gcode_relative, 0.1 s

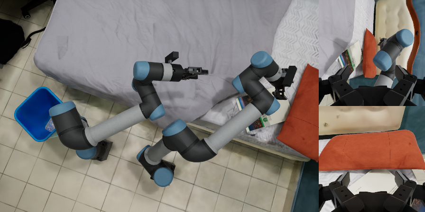R 632 -675 701, -8 -79 -61, -99 10 0, 85. L 532 -240 814, 34 -87 -35, 6 -35 94, 85. Camera 194 -158 1804, 14 5 -99, 32 -95 0

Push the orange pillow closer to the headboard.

M2
